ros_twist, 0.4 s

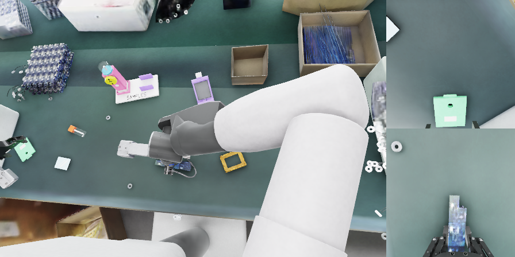R 284 9 19, 3 21 -98, 99 -15 0, 26. L 321 620 46, 24 25 -94, -71 71 0, 70. Camera 152 -204 737, 33 19 -92, 6 -98 -18

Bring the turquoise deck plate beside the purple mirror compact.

right_twist: {linear: {x: 0.000, y: 0.000, z: 0.000}, angular: {x: 0.00, y: 0.00, z: 0.00}}
right_gripper: {position: 0.014}
left_twist: {linear: {x: -0.002, y: -0.004, z: -0.026}, angular: {x: 0.00, y: 0.00, z: 0.00}}
left_gripper: {position: 0.070}
